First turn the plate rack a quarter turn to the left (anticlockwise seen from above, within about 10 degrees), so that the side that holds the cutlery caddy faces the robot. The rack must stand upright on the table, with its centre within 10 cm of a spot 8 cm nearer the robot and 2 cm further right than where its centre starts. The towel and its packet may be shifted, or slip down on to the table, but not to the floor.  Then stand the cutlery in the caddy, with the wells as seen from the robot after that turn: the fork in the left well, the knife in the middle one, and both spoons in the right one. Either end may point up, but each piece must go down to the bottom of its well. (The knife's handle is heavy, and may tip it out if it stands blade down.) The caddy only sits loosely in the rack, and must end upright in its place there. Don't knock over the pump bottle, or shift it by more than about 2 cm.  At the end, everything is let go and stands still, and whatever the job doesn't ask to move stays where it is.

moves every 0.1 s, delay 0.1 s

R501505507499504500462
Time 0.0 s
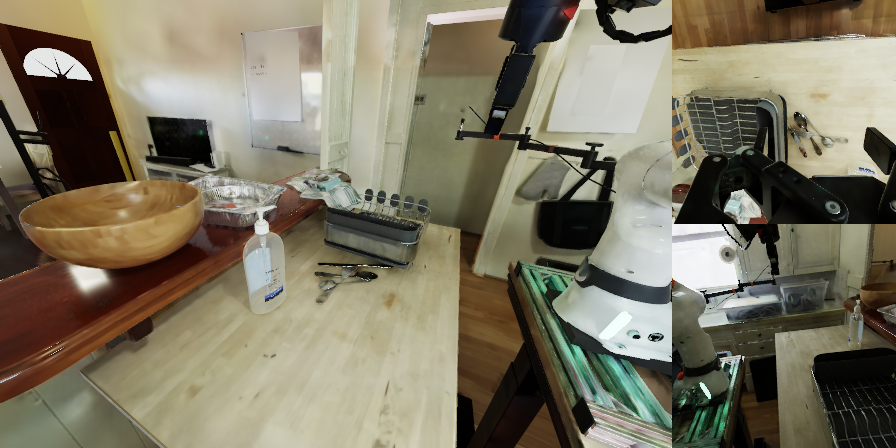C525 R562500360505596527451526417084e678440331

R502511513498508501462
R503519525497515501465
R503526533496521502474
R501522527496517502483
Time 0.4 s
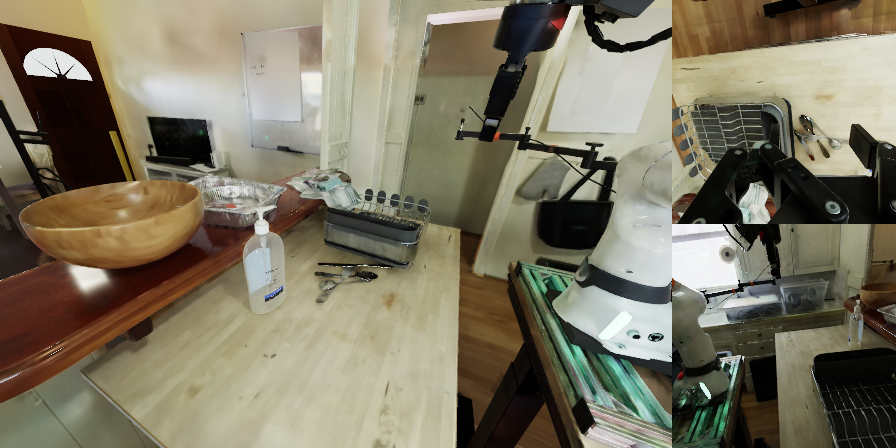C525 R563503364508596525444525421059e677440331

R501523527496518503492
R501525528496520504500
R501519521496517504500
R502522523496518504500
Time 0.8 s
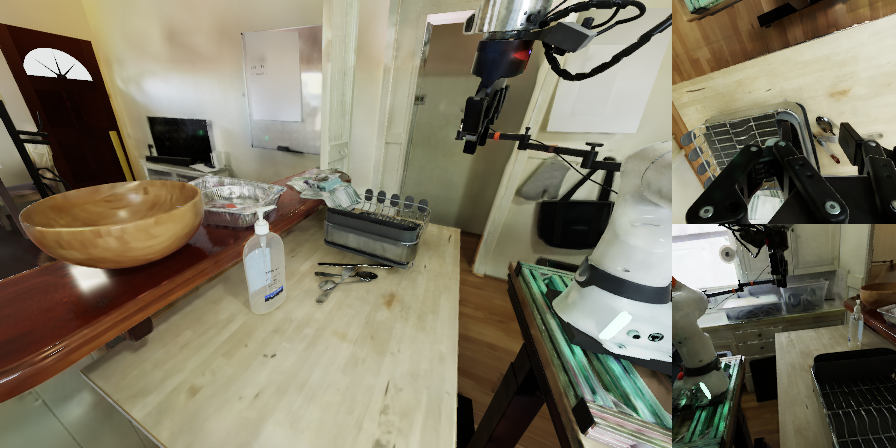C525 R564510374511597521431523432046e673439330

R501524526496521504500
R500520520496517504500
R500523523496519504500
R500525526496521504500
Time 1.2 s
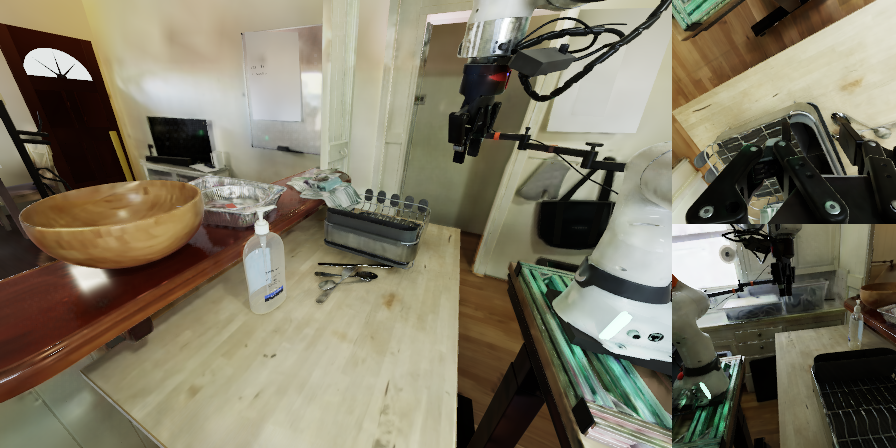C525 R565516382513598517419520444046e670438330

R500520521497517504500
R500523524496518504500
R500525526496520505500
R500521521497517504500
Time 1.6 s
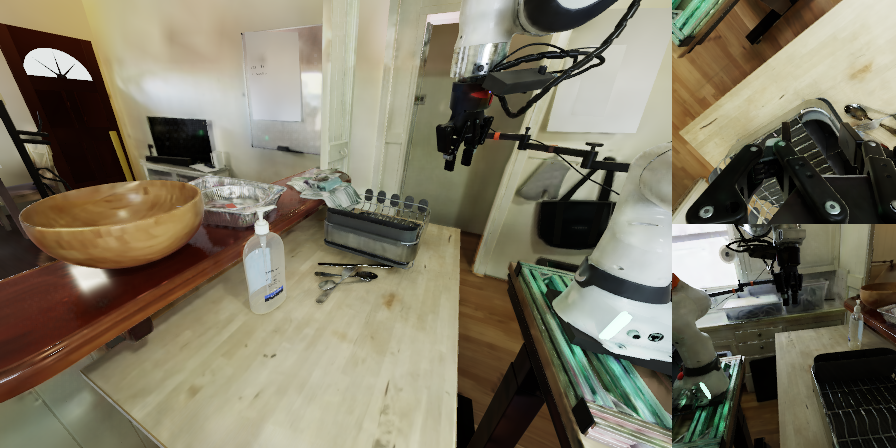C525 R566523390513598513410517459046e666437331

R500524524497519504500
R500526526497521505500
R499522521497518505500
R500525524497519505500
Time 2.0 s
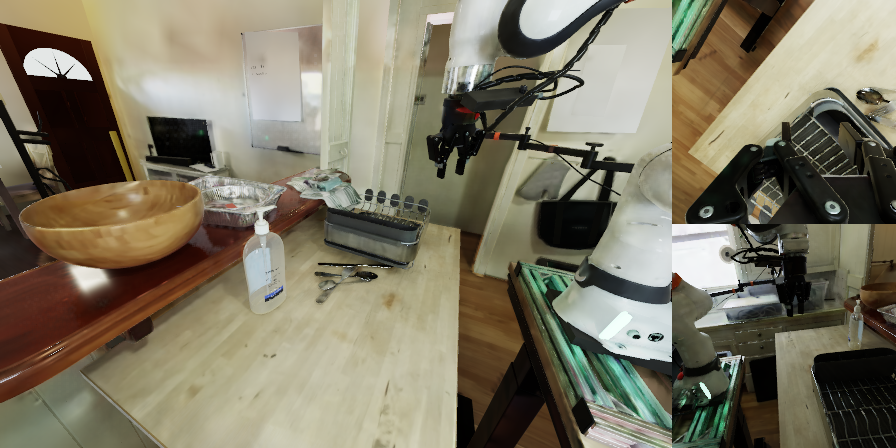C525 R567530398512599509404514475046e661435333

R500527527497520505500
R500523522498517504500
R500526524497518504500
R500529526498520505500
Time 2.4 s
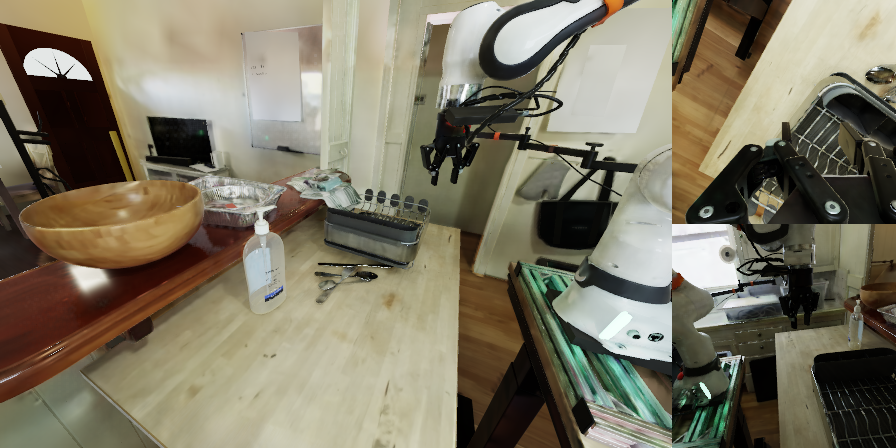C525 R568537406511599505401511492046e656434337

R499525523498518505500
R500529525498519505500
R500531526498520505500
R500529523498518504500
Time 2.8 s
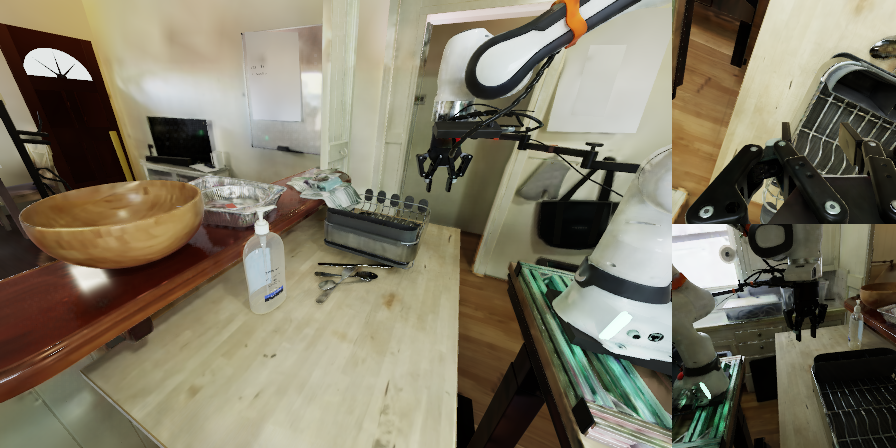C525 R569545414508600503401508509046e651433342

R500533524498518504500
R499535525499519505500
R499535525499519505500
R499526517499514504500
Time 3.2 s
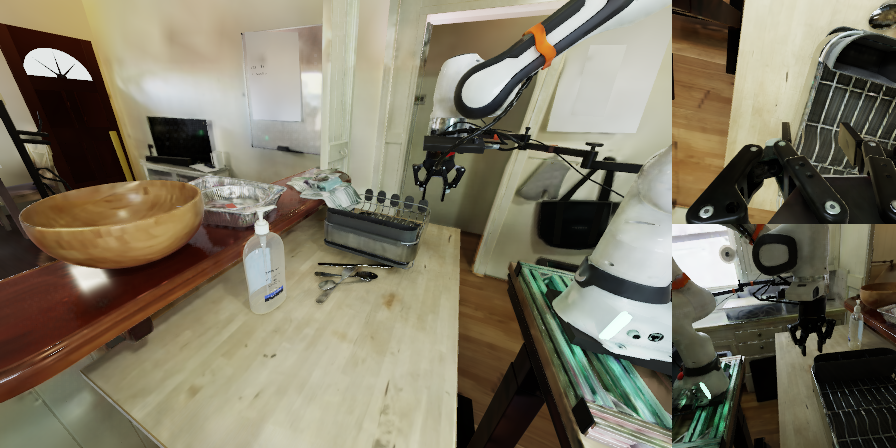C525 R570554422505600501404505526046e645432348

R499523513499511503500
R498521510499509503500
R497519509500509503500
R498518508500508503500
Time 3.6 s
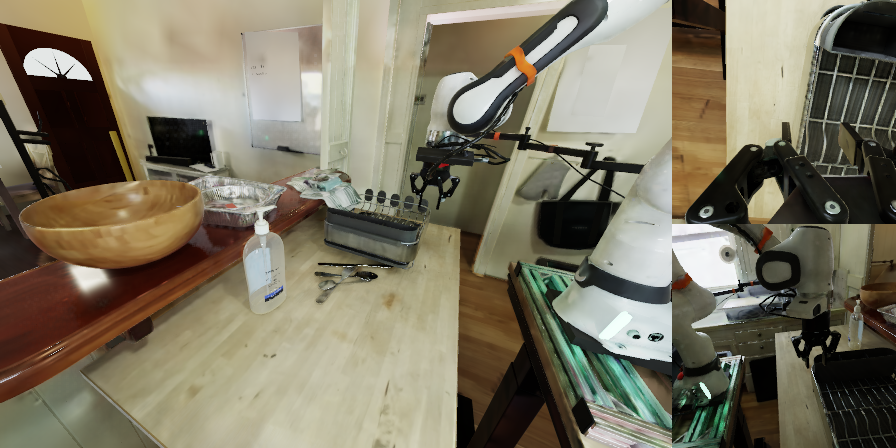C525 R570562426504600500407503536046e641432354

R499516507500507503500
R500513506499506502500
R500511505499506502500
R499510505500506502500
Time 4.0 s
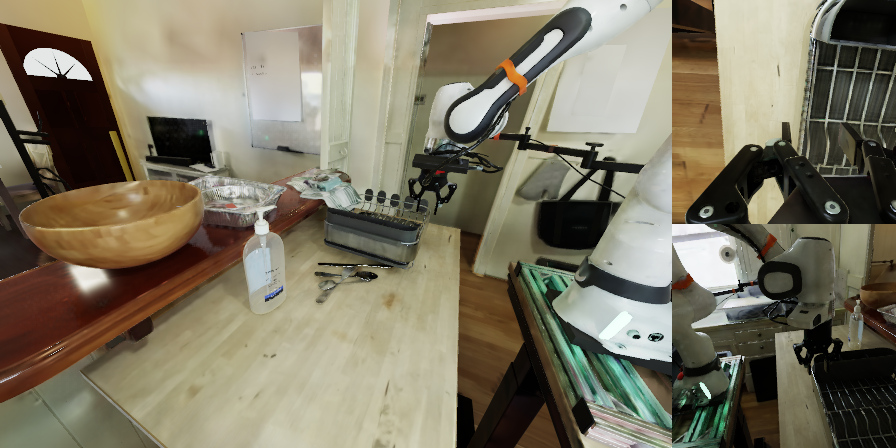C525 R570566428503600500408502540046e638433358

R498509506500505503500
R498509505500505502500
R499507504500504502500
R499504503500504502500
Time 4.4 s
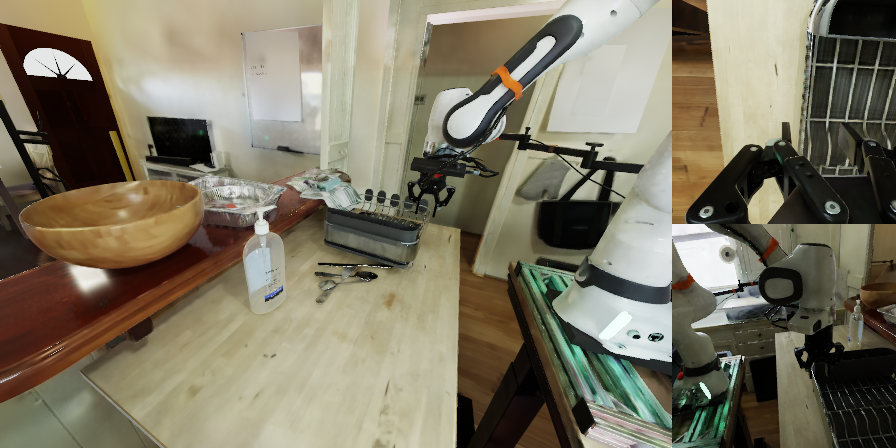C525 R570569429502600500410502543046e637433360

R499502502500503502500
R499500502500503502500
R499500501500503502500
hold
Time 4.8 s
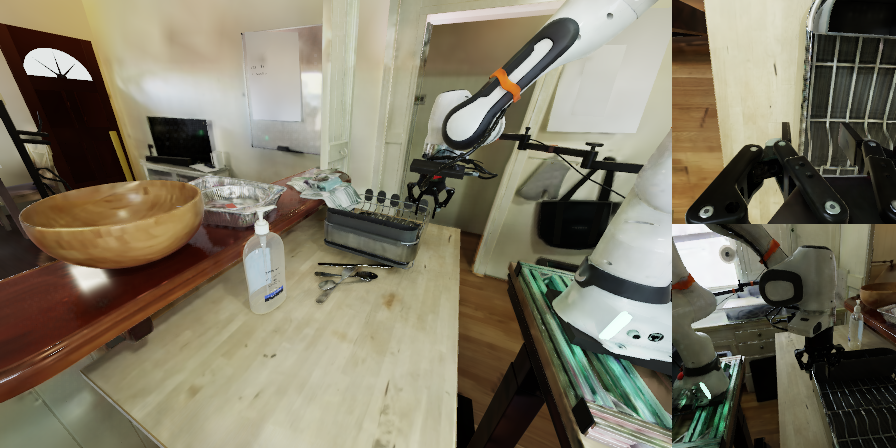C525 R570570429502600500410501544046e636433361

hold
hold
hold
hold
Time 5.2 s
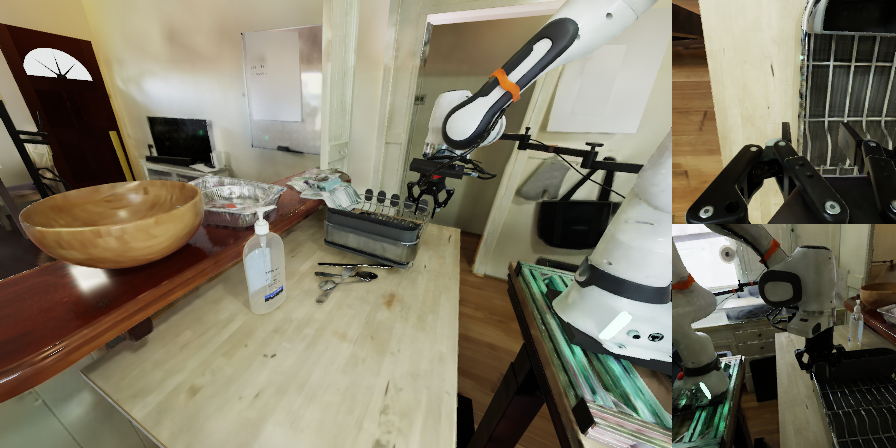C525 R570570430500600500411500546046e636433361

hold
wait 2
R500514499
R501526498
R501534497
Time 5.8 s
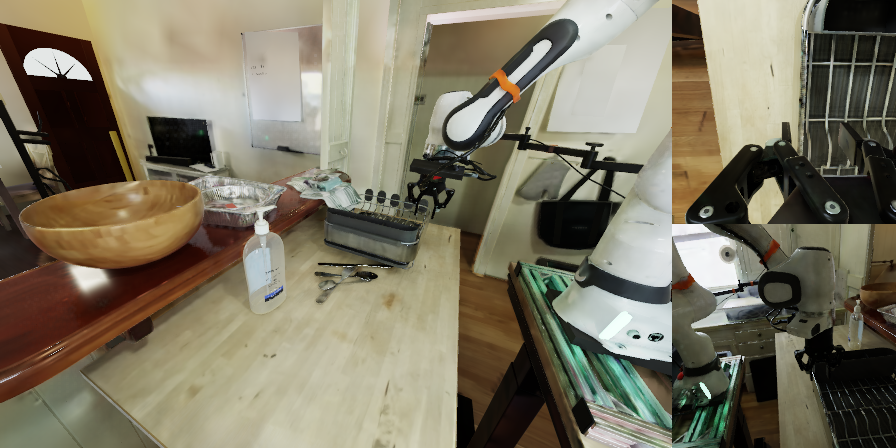C525 R570571430500600500411499546046e636433362

R500528497
R499525499
R498521500
R498519500
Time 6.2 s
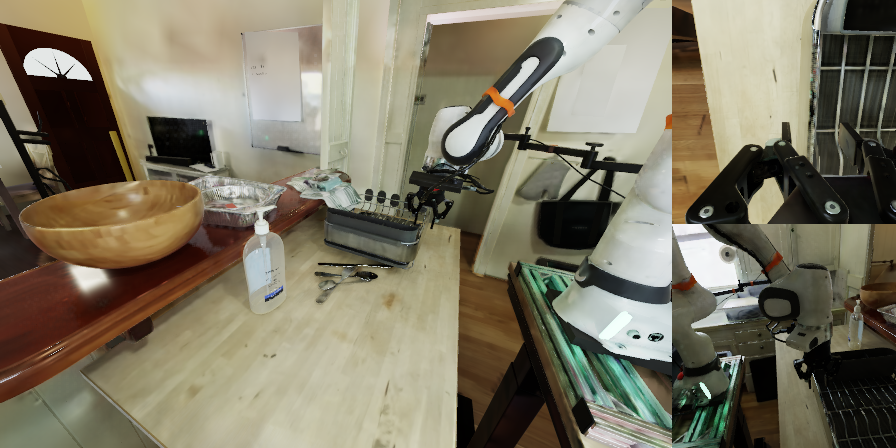C525 R571579429499600500411500546046e632435367

R499518499
R499515499
R499513500
R499512500
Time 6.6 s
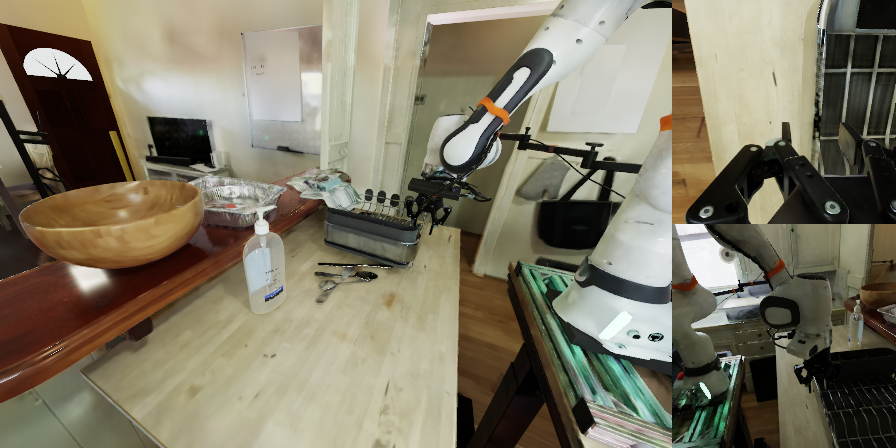C525 R571584428499600500412499547046e630436370

R499511500
R499512500
R499509500
R499506500
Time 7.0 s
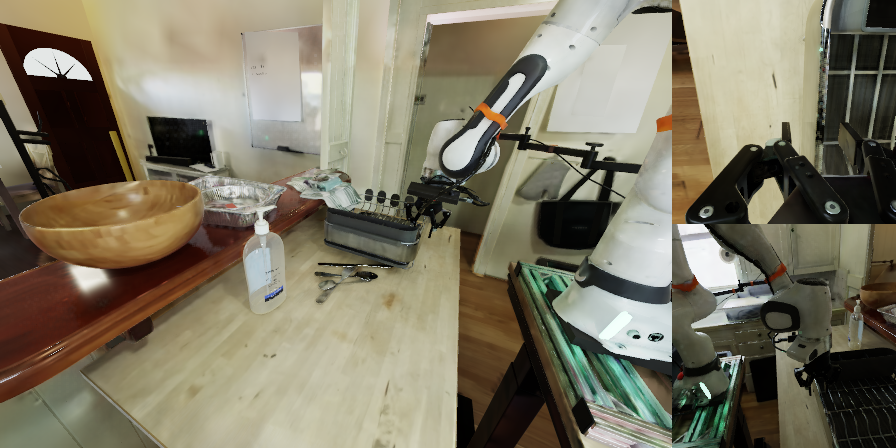C525 R571587428499600499412499547046e628437372

R499503500
R499502501
hold
hold
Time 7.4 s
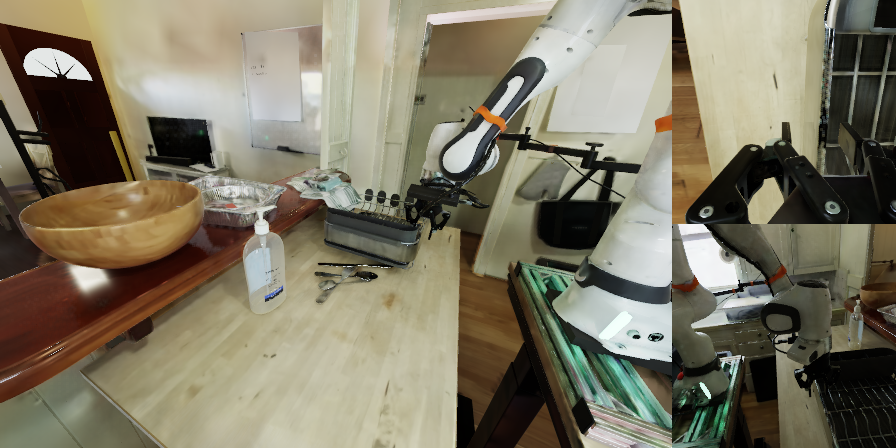C525 R571588428500600500411500546046e627437373

hold
hold
hold
hold
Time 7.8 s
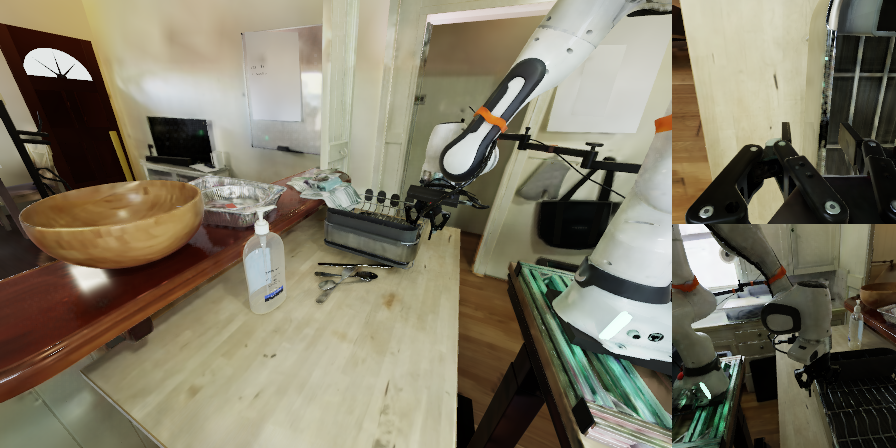C525 R571588428500600500411500546046e627437373

hold
hold
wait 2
R500500499500500500460
R500500499500500500460
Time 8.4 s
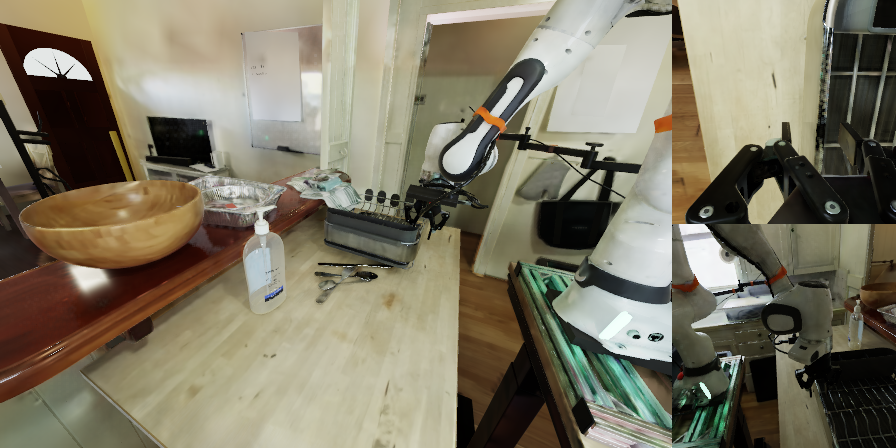C525 R570588428500600500411500546045e627437373

R500499499500500500460
R501499500500500500466
R501499500500500500475
R501499500500500500484
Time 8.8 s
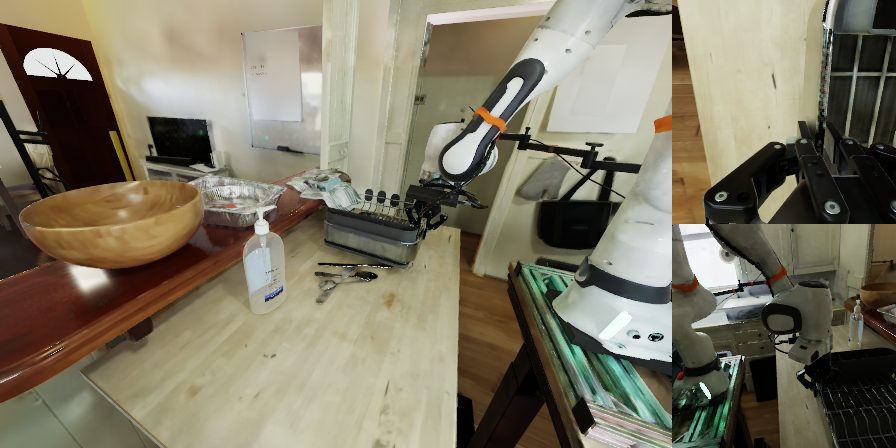C525 R571588428500600500411500546012e627437373

R499499500500500500492
R499499500500500500493
R499499500500500500493
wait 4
R499497500
R499495500
R500493501
R502491502
R505490503
R509490505500499500493
R516490508500498500493
R523490512500497500493
R532490517500495500493
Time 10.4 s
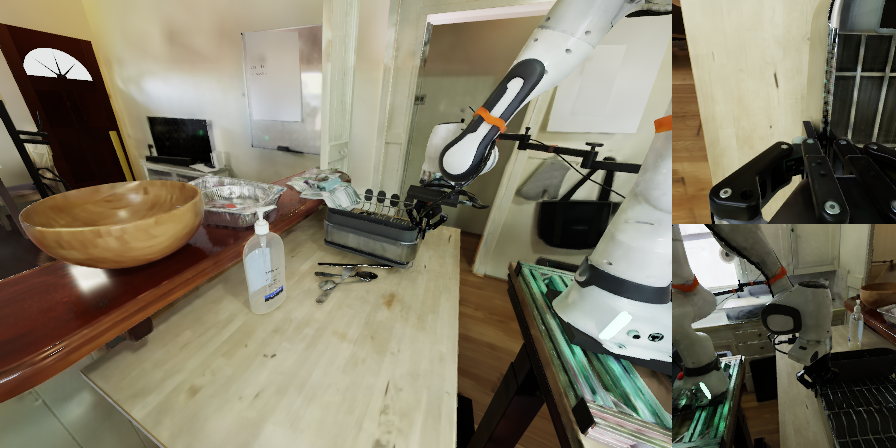C525 R571589428500600500411500545008e627437373

R540490520500493500493
R545490523500491500493
R548490524500490501493
R550490526500487501493
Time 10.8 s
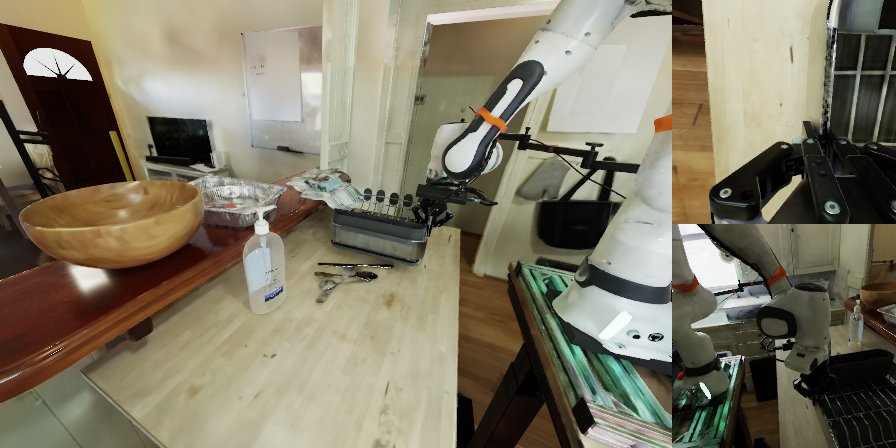C525 R579589434501600500407501537008e629437374

R550490528499485501493
R538490520499488501493
R535490522499486501493
R532490525499483502493
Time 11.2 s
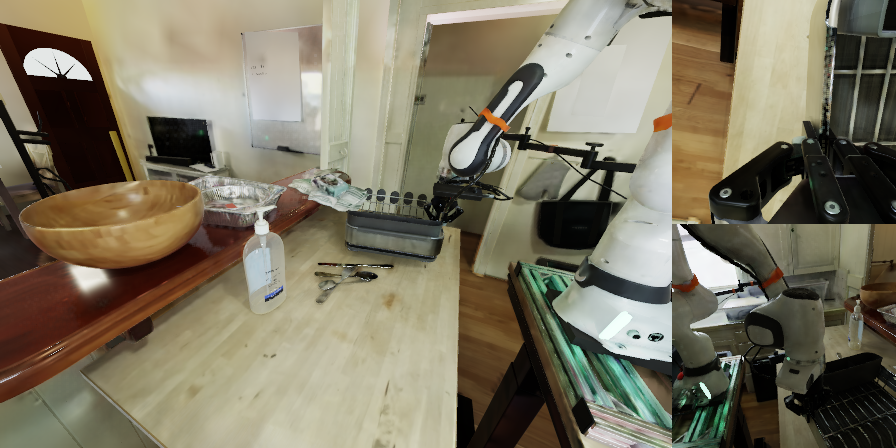C525 R591588443502600501403501523008e632437376

R524490520499487502493
R524490527498484502493
R522490532498480502493
R521490539498475502493
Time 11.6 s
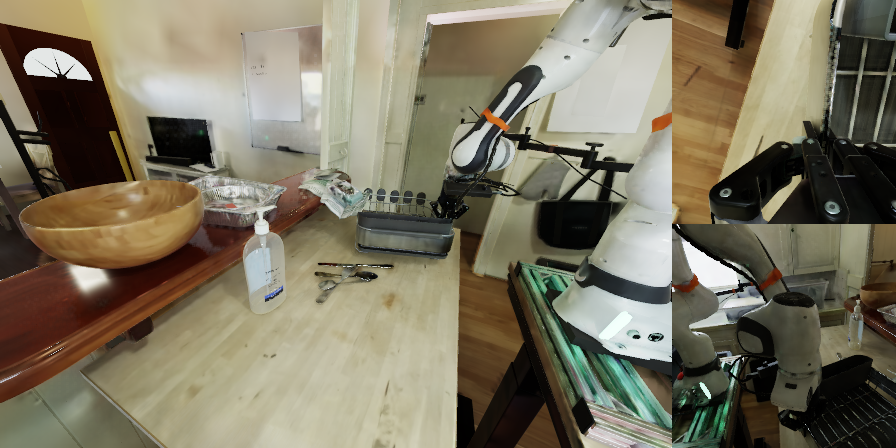C525 R600588450502600501400502506008e633438379

R519491543498472502493
R514491544498471502493
R508491544498470502492
R501491544499470502492
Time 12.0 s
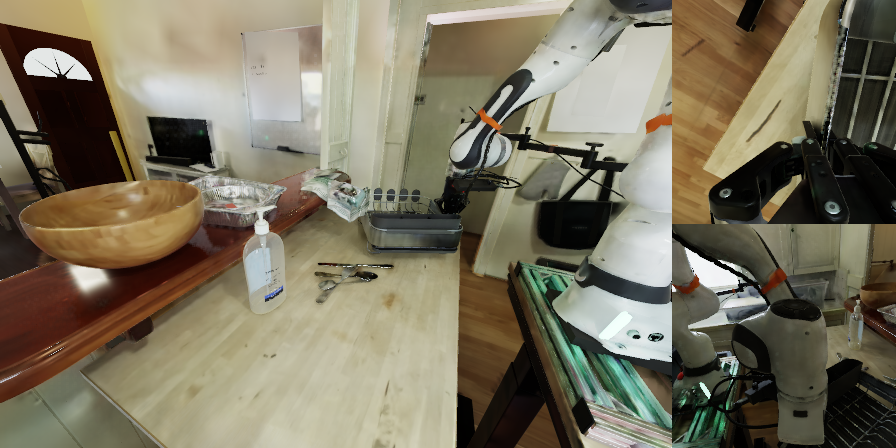C525 R606588461502600501401502484008e634440384

R496491543499469502492
R492491543499468502492
R490491543499467502492
R487491543499467502492
